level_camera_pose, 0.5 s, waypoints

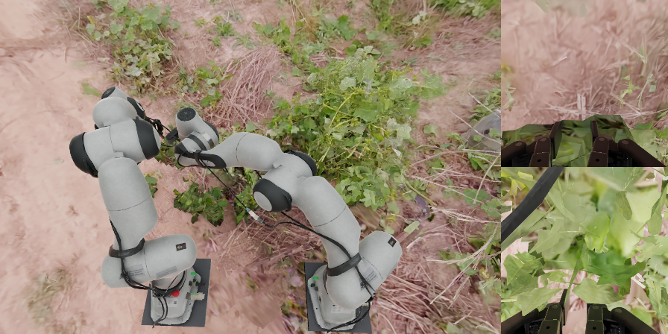R -249 1122 690, -9 99 8, 62 0 79, 23. L -418 1121 789, 33 94 2, 38 -16 91, 37. Camera 1277, 2 87 50, 100 -2 0
R438780423491599508562500579023 L395780447533594502538484591037

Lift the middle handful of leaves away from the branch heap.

R426794438469591528562496579022 L388796461534594499541486590037
